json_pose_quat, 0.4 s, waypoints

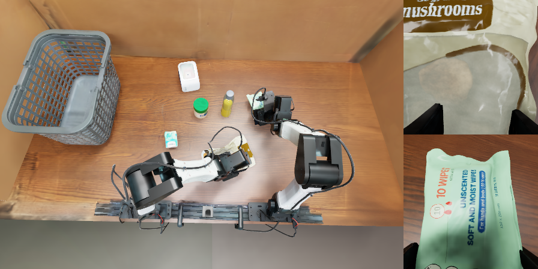R 432 -227 56, 65 16 -75, 28 -96 3, 74. L 188 -81 29, 35 -27 -90, -89 -41 -22, 51. Camera -41 38 943, 37 0 -93, 2 -100 1
{"right": {"position": [0.432, -0.227, 0.056], "rotation": [0.036, -0.924, -0.137, -0.354], "gripper": 0.074}, "left": {"position": [0.188, -0.081, 0.029], "rotation": [0.018, 0.808, -0.544, 0.226], "gripper": 0.051}}

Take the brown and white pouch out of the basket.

{"right": {"position": [0.419, -0.229, 0.018], "rotation": [0.049, -0.936, -0.127, -0.326], "gripper": 0.068}, "left": {"position": [0.189, -0.067, 0.032], "rotation": [-0.015, 0.812, -0.536, 0.229], "gripper": 0.064}}
